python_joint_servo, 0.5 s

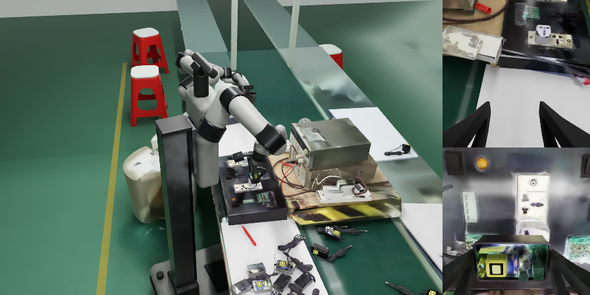R joints -61 75 -94 -139 -41 -13 -63, 220 -115 157, -16 6 -99, 26 96 1, 69. L joints -22 87 -33 -95 40 -31 -83, 400 303 225, -14 -77 -62, -98 17 0, 46. Torso joints 705. Base. Camera -472 -1368 1277, 33 76 -56, 92 -39 0
right.servo_j([-1.059, 1.307, -1.644, -2.429, -0.711, -0.221, -1.101])
right.gripper.move(0.069)
left.servo_j([-0.378, 1.512, -0.573, -1.657, 0.706, -0.544, -1.454])
left.gripper.move(0.046)
torso.move(0.705)
base.move(0.000, 0.000, 0.000)

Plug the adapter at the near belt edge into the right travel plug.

right.servo_j([-1.082, 1.298, -1.653, -2.419, -0.708, -0.219, -1.093])
right.gripper.move(0.027)
base.move(0.000, 0.000, 0.001)
